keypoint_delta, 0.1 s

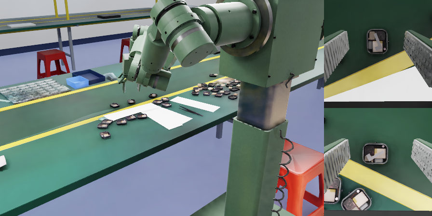R -35 511 1521, -47 85 22, 41 0 91, 71. L -151 510 1420, -13 88 45, 96 0 29, 65. Camera 584, 0 39 92, 100 0 0

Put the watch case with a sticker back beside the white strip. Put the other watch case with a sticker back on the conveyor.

R500500500498500496502500504 L501496500504500501495500499
